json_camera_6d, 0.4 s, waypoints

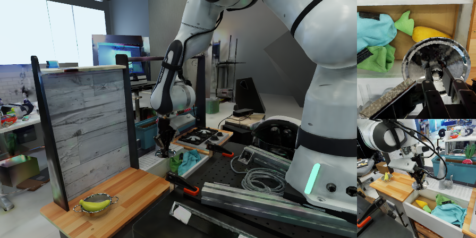R -62 141 975, -6 93 35, -58 25 -77, 17. Camera 509, 0 -96 -29
{"arm": {"position": [-0.062, 0.141, 0.975], "rotation": [0.813, 0.249, -0.527, -0.580, 0.254, -0.774], "gripper": 0.017}}

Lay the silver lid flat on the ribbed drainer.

{"arm": {"position": [-0.117, 0.164, 1.024], "rotation": [0.823, 0.262, -0.505, -0.562, 0.246, -0.789], "gripper": 0.000}}
